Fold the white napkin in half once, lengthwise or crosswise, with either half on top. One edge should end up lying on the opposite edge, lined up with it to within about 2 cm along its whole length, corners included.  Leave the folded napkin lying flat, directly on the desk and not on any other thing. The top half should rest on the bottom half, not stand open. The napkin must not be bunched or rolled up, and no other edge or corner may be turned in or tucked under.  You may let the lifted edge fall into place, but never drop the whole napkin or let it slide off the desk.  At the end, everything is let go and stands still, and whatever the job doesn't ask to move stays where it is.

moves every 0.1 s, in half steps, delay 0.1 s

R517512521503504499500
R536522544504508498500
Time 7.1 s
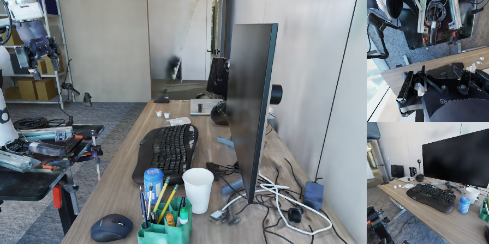C522 R395541448510599514520485597088e279454486

R554532563507510497500
R550528558506510499500
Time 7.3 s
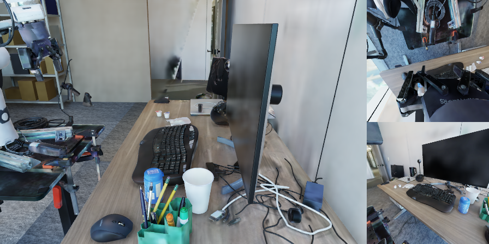C522 R397543451511598514521483596088e280454486

R553532560507512497494
R558532561507514497494
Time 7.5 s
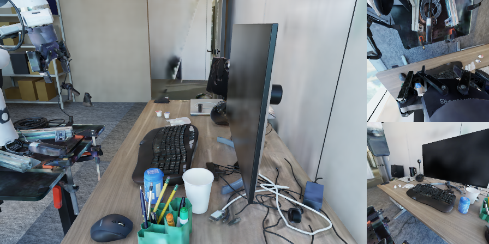C522 R401545456511598515523483596087e283453485

R562534569508514496495
R551528557507512497500
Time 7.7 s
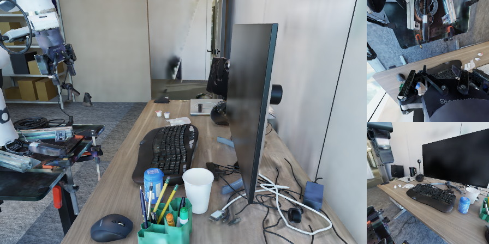C522 R405548460513598516525481595082e285452485

R552530559508512498500
R555530562509514497500
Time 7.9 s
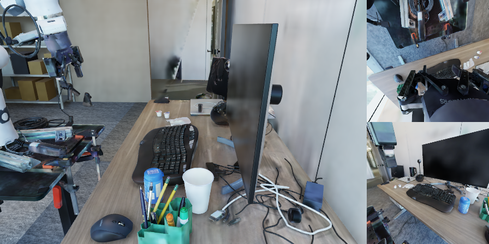C522 R408550464513598517527480594082e288452484

R562534569509516497500
R551528557507514497500
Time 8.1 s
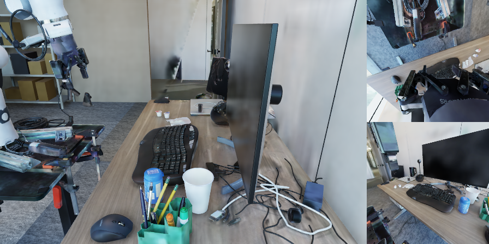C522 R412552469515597519530477593082e291451484

R553530558507514497493
R556530560508514498493
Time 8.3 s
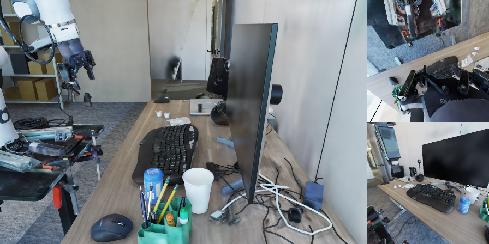C522 R415554473516597520532476592080e294450483

R562534569509516497495
R553526558508514498500
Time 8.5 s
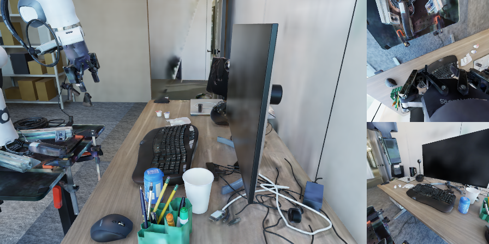C522 R419557477517596521534474590074e298450483

R557528558508514498500
R560528560509514497500
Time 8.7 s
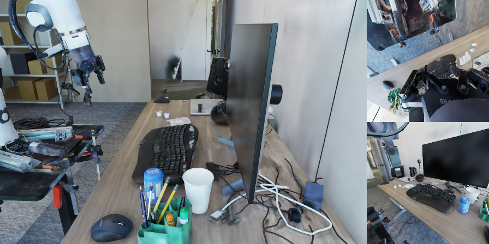C522 R421559482518596522537473589075e301449483

R570530567509516497500
R558524557507514497500
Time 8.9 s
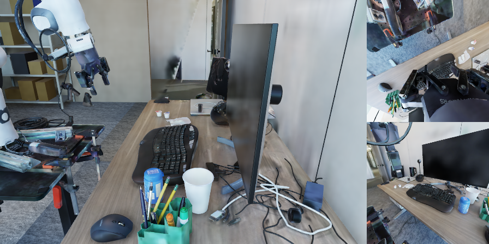C522 R425561486520595524539470587075e305449484

R562528559508514498493
R565528561509516497493
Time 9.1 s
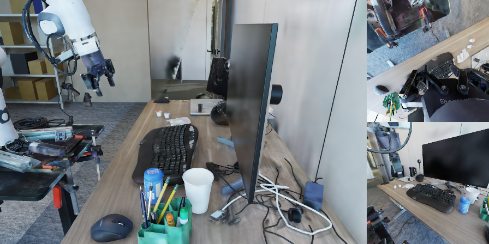C522 R428564490521595524541469586074e309449484

R569532569509516497494
R558526557508514498500
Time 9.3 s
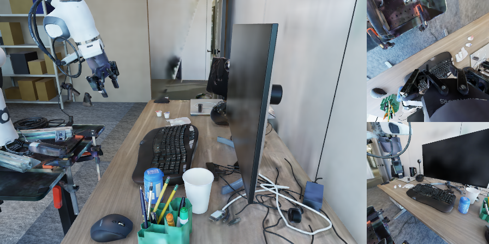C522 R433567495523594526544467583068e314449485

R562530559508514498500
R565530561509516497500
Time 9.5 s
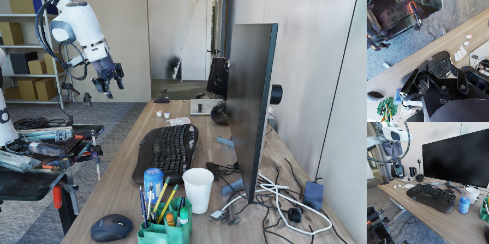C522 R435568498523594526545466582068e318450485

R572534568511518495500
R560528558509516497500
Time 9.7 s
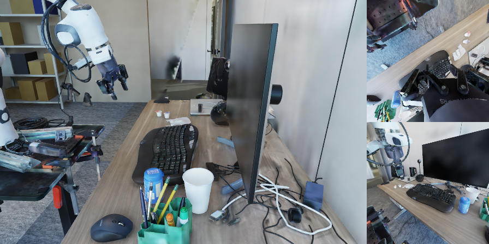C522 R439570503526593527548463580068e322450486

R560530560508516498492
R565532561509516497492
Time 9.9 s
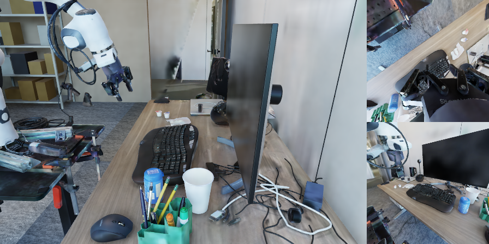C522 R442573507527592528550462578066e326451487

R571534570512518496494
R562528559509516497500
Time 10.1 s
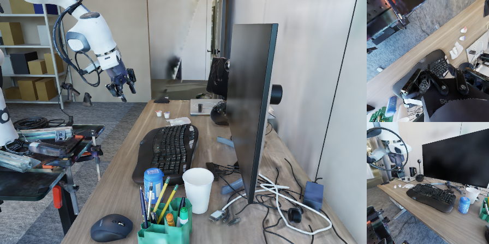C522 R446575511529591529552460575059e331453489

R563532560509516497496
R567532562509518497500
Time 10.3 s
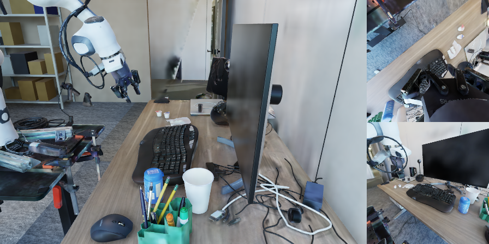C522 R450578515530591530554458573059e335454490

R571534570512520496500
R560528558509516497500
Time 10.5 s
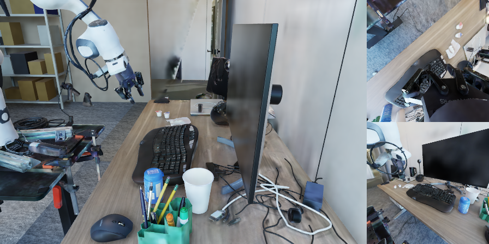C522 R453580520532590531556456570055e339456492

R562532562509516497495
R565534564512518496495
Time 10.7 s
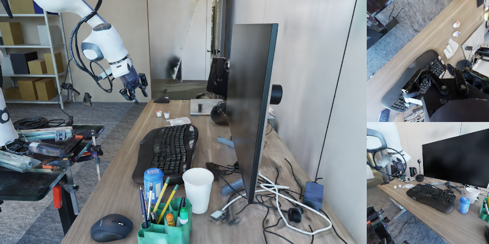C522 R457583525534589531559454567052e344458494

R571536570513522495500
R560530558511518495500
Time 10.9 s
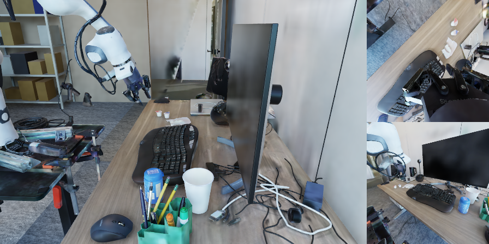C522 R460585528535588532560452564050e347460495

R563534560509518497495
R565536564512520496495
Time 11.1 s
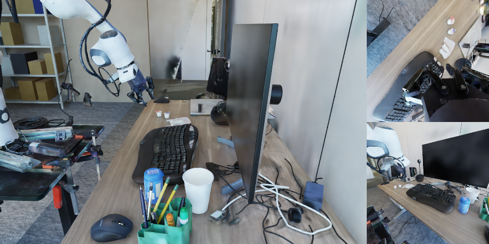C522 R463587532537587533562451561050e351463496

R573538571513522495500
R562530559511520495500
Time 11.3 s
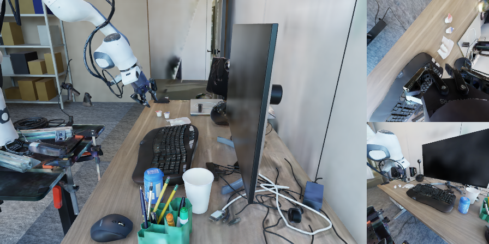C522 R467590537539586533564449557045e355466498

R563534560512520496495
R564536563513522495495
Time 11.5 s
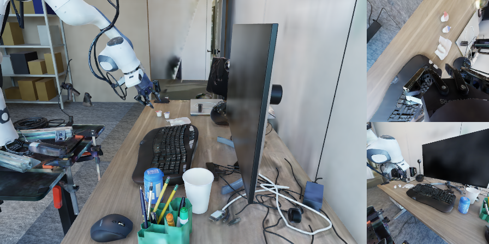C522 R470592541541585533566447554045e359469500

R571538570514524493500
R560532558513520495500
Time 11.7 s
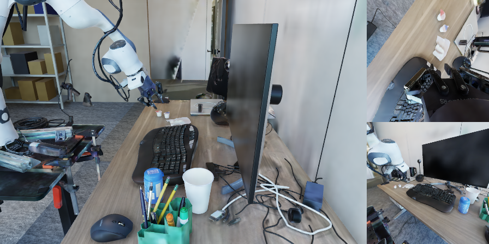C522 R474595545544583534567445549040e362472501

R563536560513522495494
R567538562513524495494
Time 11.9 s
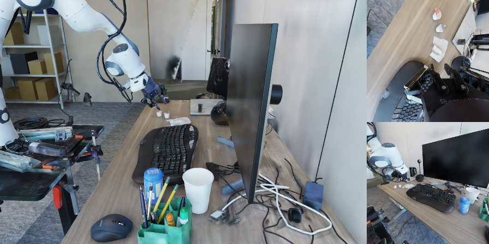C522 R477597549546582534569443545039e366476503

R572540568516528494495
R562532559513524495500
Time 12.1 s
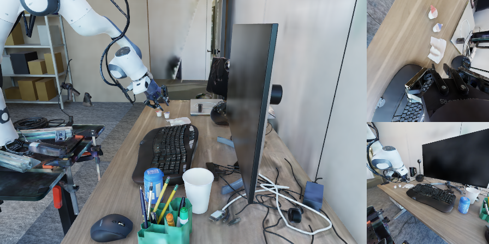C522 R480600553548581534570441540034e369480505

R562536562514524493493
R565538561514528493493
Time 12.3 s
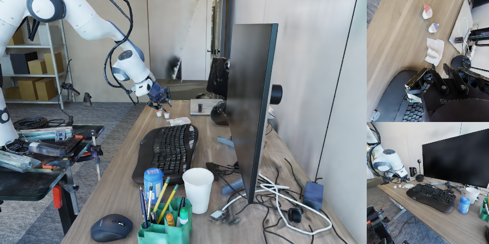C522 R484603559551579534572439534030e373486507

R570542567517530492495
R561534556514526493500
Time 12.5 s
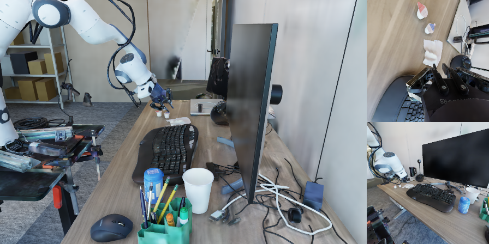C522 R487605562553578533573438529027e375490509

R560538560516526494493
R564540563517528492493
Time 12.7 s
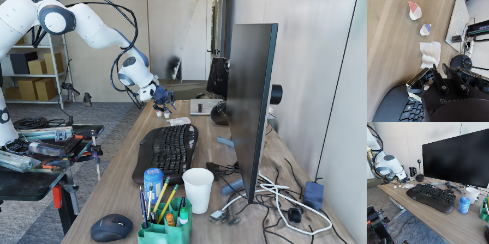C522 R490608566556576533573436523027e377496512

R567540565518530491493
R559534552514526493500
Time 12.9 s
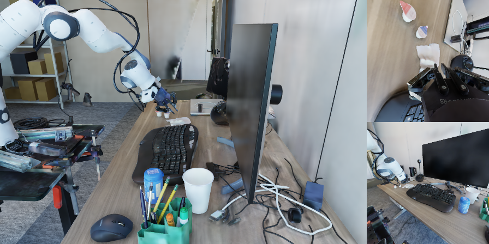C522 R493611570558574533574435517020e378501515

R553534546509518494500
R550528541506512495500
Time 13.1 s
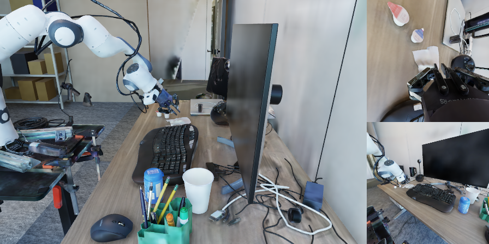C522 R496615573560573531574434512020e378507519

R544522542505508496500
R540516541505504496500
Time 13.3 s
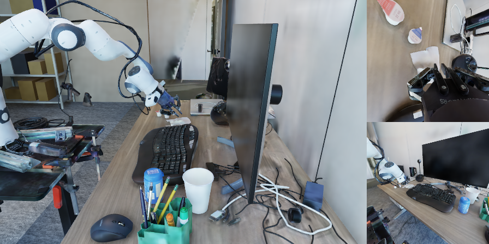C522 R498617575562573530574433510020e378511523

R534514535505504496500
R530510530
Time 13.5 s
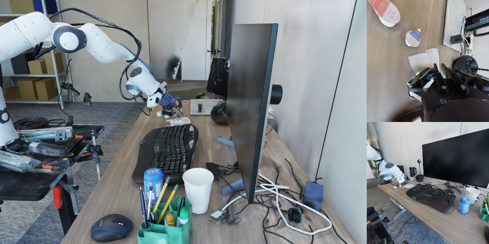C522 R499618578562572530573433510020e377514527

R528510526
R525510524
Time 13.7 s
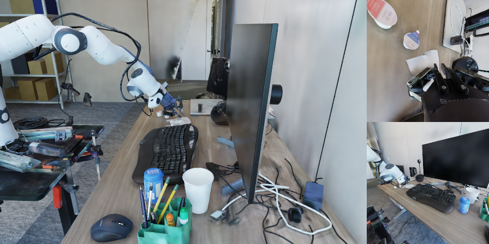C522 R501619579563572530573432509020e376517528

R522508525
R522508525
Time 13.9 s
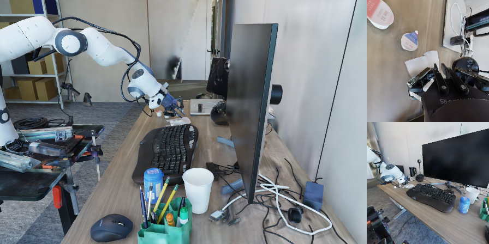C522 R502620580563572530573432509020e376519530

R519506522
R515504517
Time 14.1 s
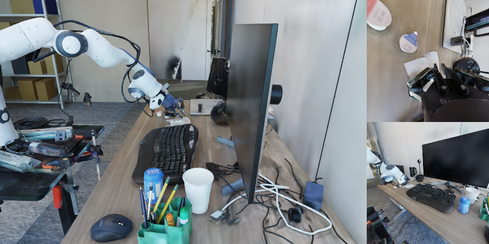C522 R502621581563572530573432509020e375520531

R513502513
R511500512
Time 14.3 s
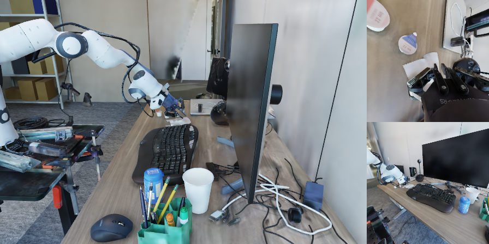C522 R503621581563571530573432508020e375521531

R510498510
R509496508
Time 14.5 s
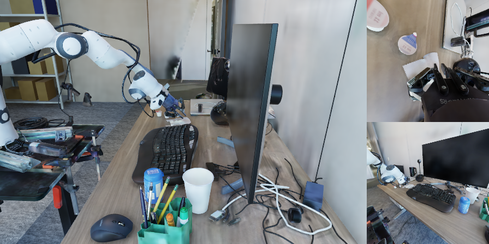C522 R503621582563571530573432508020e375522531

R507498507
R504500505
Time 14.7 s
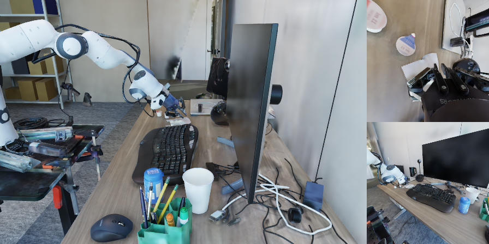C522 R504621582563571531573432508020e375522532

hold
hold
